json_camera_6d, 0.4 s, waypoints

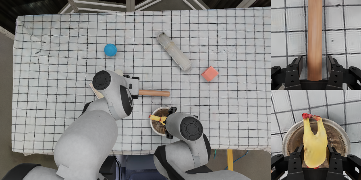R 149 145 926, -5 9 99, -17 98 -10, 37. L -25 7 983, 27 12 96, -6 99 -11, 42. Camera 1004, 0 -10 -99
{"right": {"position": [0.149, 0.145, 0.926], "rotation": [0.985, 0.171, 0.036, -0.167, 0.981, -0.098], "gripper": 0.037}, "left": {"position": [-0.025, 0.007, 0.983], "rotation": [0.962, 0.032, -0.271, -0.063, 0.992, -0.107], "gripper": 0.042}}

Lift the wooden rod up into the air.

{"right": {"position": [0.149, 0.143, 0.905], "rotation": [0.984, 0.172, 0.037, -0.168, 0.981, -0.096], "gripper": 0.070}, "left": {"position": [-0.025, 0.004, 0.958], "rotation": [0.962, 0.032, -0.271, -0.063, 0.992, -0.107], "gripper": 0.000}}
